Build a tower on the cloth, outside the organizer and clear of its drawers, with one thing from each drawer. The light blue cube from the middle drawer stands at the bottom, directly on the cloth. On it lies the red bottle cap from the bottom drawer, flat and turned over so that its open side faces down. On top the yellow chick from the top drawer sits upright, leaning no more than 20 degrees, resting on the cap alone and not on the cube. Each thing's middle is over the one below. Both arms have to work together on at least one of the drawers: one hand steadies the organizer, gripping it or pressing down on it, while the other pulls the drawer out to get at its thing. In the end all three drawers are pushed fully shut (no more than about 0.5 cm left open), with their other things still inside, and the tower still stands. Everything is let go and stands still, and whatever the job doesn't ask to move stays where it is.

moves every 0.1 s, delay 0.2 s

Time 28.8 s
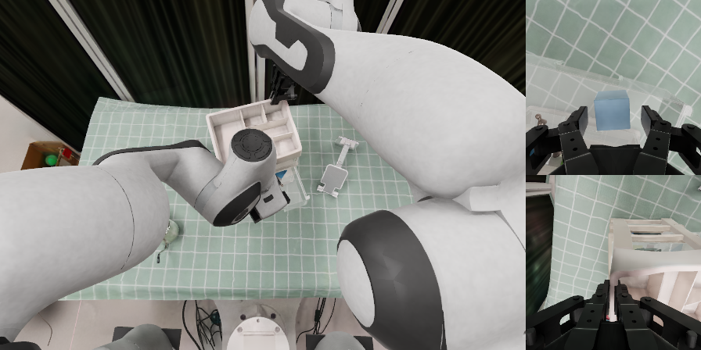C568 R514653369474596492528500404005e548562259 L502689309500600499414500449058e443550242

L499498499
L498498499
L498498499
L498498499
L498498499
L498498499
L498498499
L498498499
L498498499
L498498499
L498498499
L498499499
L498500498
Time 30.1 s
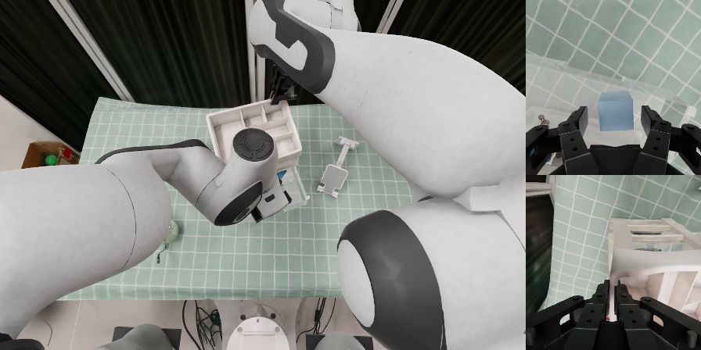C568 R514653369474596492528500404005e548562259 L503689309500600500414500449058e444551242

L498501498
L498501498
L499500498
L499500499
hold
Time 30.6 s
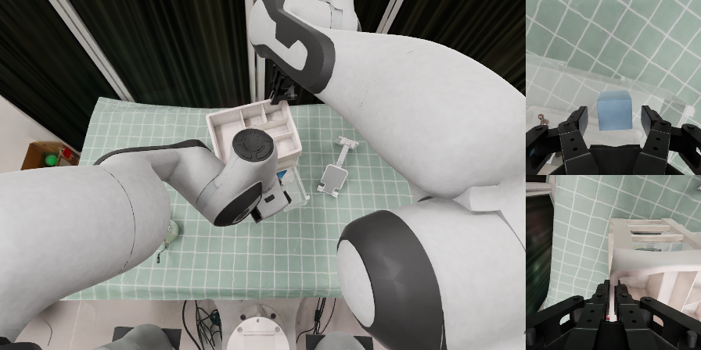C568 R514653369474596492527500404005e548562259 L502689309500600500414500449058e444550242

hold
L500500500500500500460
L500499500500500500460
L500500500500500500460
L500500500500500500460
